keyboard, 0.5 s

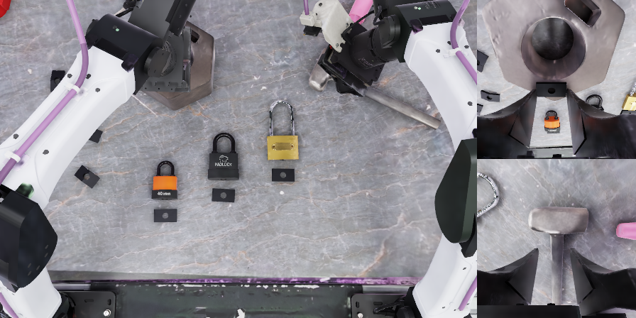R 196 808 280, -40 91 10, 44 9 89, 48. L -122 759 252, 0 95 32, 100 1 -3, 41. Camera 851, 0 99 15, 100 0 0

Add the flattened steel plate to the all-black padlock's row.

R> r1 L> d21 r35 s49 x11
